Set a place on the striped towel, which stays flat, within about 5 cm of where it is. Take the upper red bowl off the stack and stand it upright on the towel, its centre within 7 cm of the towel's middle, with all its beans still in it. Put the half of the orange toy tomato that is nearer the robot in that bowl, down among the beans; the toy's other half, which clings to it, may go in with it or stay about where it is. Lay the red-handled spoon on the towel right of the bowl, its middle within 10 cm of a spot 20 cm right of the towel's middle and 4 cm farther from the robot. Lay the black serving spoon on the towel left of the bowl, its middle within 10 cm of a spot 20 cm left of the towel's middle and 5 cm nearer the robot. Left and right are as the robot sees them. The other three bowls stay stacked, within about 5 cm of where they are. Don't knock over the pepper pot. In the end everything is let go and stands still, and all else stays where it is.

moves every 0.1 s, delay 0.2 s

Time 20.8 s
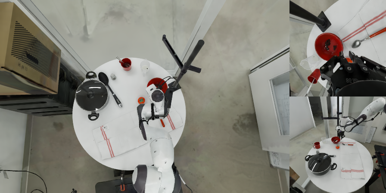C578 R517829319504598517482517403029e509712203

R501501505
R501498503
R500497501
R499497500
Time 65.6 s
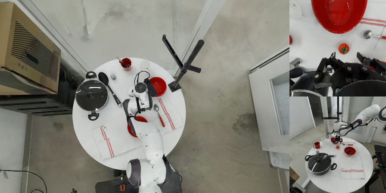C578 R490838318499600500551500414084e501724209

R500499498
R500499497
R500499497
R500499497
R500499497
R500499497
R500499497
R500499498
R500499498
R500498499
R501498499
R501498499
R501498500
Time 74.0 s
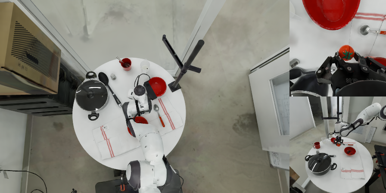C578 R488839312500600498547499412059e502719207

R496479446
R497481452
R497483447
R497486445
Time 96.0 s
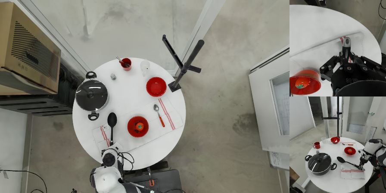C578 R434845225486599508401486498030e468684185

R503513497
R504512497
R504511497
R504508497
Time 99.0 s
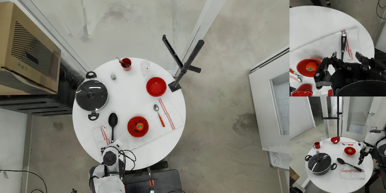C578 R439825231486598510401486498081e475671169

R504493492497499499500
R503498493497500499500
R502499494497500500500
R502498497
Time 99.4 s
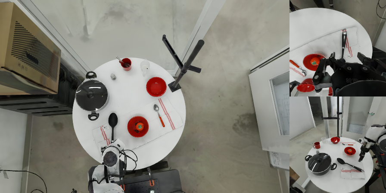C578 R441818232486598511401487497087e476667160

R501497499
R501497500
R500498501
hold
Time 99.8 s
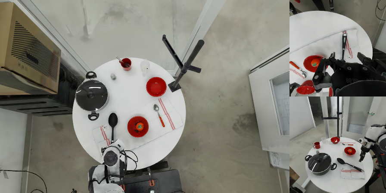C578 R442818230487599508401487498087e477667160

hold
hold
hold
hold
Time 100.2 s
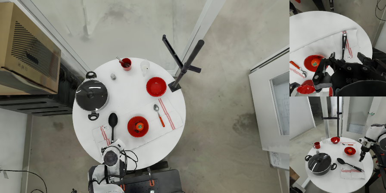C578 R442818230487599508401487497087e477667159

hold
hold
hold
hold
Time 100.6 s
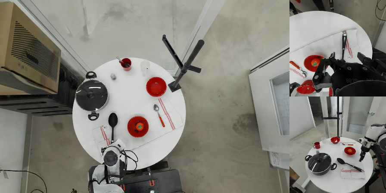C578 R442818230486599508401487497087e477667159

hold
hold
hold
hold
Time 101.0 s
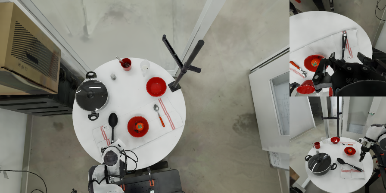C578 R442818230486599508401487497087e477667159

hold
hold
hold
hold
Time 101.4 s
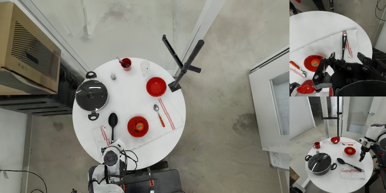C578 R442818230486599508401487497087e477667159

done
